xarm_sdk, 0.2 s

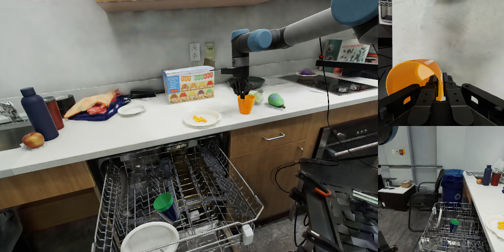R 582 -422 57, -9 10 -99, 73 -66 -14, 8. Camera 444 457 366, 39 -80 -45, -91 -41 -7
arm.set_servo_cartesian([581.6, -422.3, 56.7, -172.2, -0.6, 47.8])
arm.set_gripper_position(78)

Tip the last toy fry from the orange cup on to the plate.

arm.set_servo_cartesian([581.5, -422.4, 55.1, -172.3, -0.4, 47.8])
arm.set_gripper_position(76)
